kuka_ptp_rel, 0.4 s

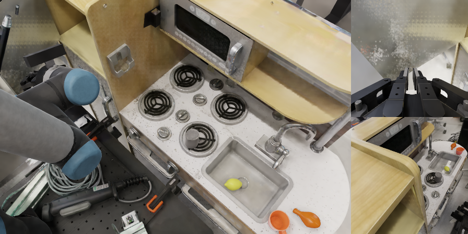R joints -178 -75 149 -153 -32 -86, 277 356 255, -13 84 -52, 97 0 -24, 9. Camera 202 -289 921, 34 36 -87, 72 -69 0

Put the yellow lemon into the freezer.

PTP_REL {A1 -12.50, A2 -7.10, A3 -1.42, A4 7.55, A5 -8.59, A6 8.05}
GRIP(42.0)
